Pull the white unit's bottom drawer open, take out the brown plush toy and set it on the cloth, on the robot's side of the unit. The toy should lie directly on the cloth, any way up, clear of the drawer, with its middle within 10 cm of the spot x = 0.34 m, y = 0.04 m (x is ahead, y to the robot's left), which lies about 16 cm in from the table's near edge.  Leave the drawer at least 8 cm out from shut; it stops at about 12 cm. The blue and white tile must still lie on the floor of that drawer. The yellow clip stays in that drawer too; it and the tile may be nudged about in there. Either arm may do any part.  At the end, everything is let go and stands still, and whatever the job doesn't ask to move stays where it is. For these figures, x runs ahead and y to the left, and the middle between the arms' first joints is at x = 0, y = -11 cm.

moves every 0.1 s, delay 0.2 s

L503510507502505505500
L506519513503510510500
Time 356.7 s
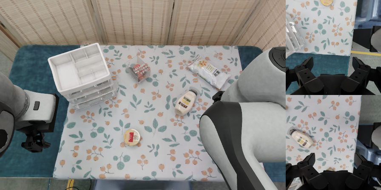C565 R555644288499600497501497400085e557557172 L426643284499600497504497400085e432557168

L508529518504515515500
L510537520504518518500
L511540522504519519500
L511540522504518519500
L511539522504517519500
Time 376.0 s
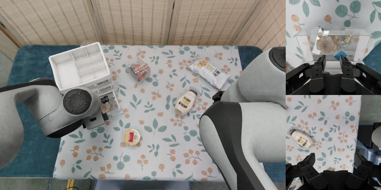C565 R555644288499600497501497400085e557557172 L445689325487593534407500464032e430553228

hold
hold
hold
hold
L503507502498500499540
L507513503496500499540
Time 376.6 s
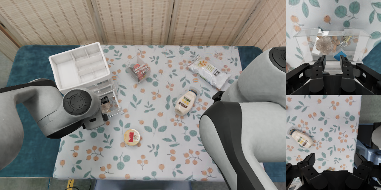C565 R555644288499600497501497400085e557557172 L445689324487593534407500464032e430553228

L510521505493500498540
L514529508491500497540
L514534512490500496532
L513537514489501496523
L510538516491501497515
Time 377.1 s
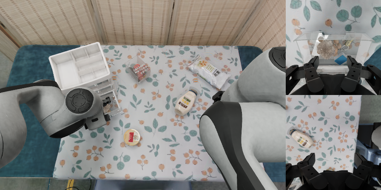C565 R555644288499600497501497400085e557557172 L447694324488595529407500463070e428555232

L508537516494501498506
L505530515496501499500
L501527514
L499524513
L498521513
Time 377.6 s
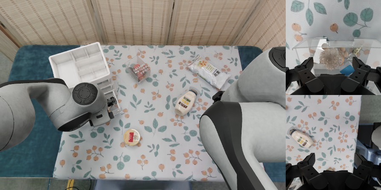C565 R555644288499600497501497400085e557557172 L450703326492597523407501463085e425559243

L499520512
L499516512
L499516511
L499516511
L499517511
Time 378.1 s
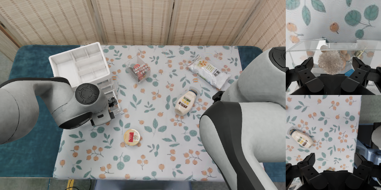C565 R555644288499600497501497400085e557557172 L450708327491597522407500463085e424562247

L499515511
L500513510
L500510510
L500509509
L500508509
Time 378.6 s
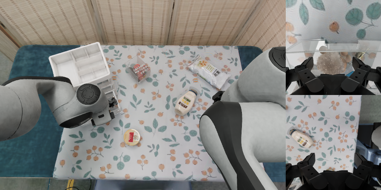C565 R555644288499600497501497400085e557557172 L449710327491597522407500463085e424564250

L500508509
L500507507
L500506505
L501504503
hold
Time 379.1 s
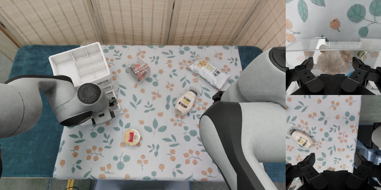C565 R555644288499600497501497400085e557557172 L449711329491597522407500463085e423565251

hold
L500497500
L499497499
L499498499
L499498499
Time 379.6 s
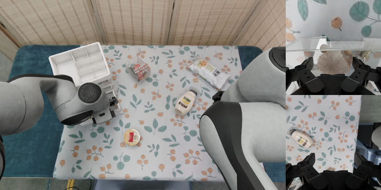C565 R555644288499600497501497400085e557557172 L449712330491597522407500463085e423566253

L499498499
L499498499
L499498499
L499498499
L499498499
L499498498
L499499498
L499499498
L499500497
L499500497
L499500497
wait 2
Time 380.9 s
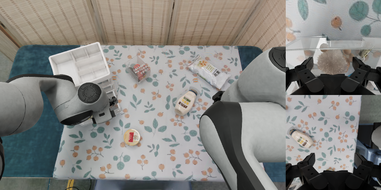C565 R555644288499600497501497400085e557557172 L449712330491597522407500463085e423566252

hold
hold
hold
L500500500500500500460
L500500500500500500460
L500500500500500500460
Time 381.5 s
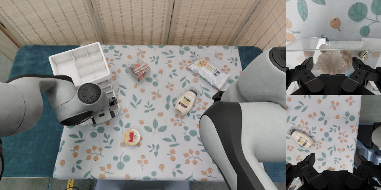C565 R555644288499600497501497400085e557557172 L449712329491597522407500463083e423565252

L500500500500500500460
L500501500500500500460
L501501500500500500460
L501502500500500500460
L501502500500500500460
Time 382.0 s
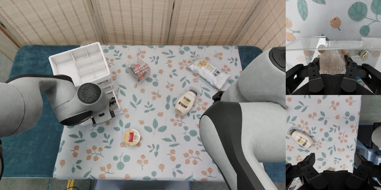C565 R555644288499600497501497400085e557557172 L449711330491597522407500463048e423565252

L501501500500500500460
hold
hold
hold
hold
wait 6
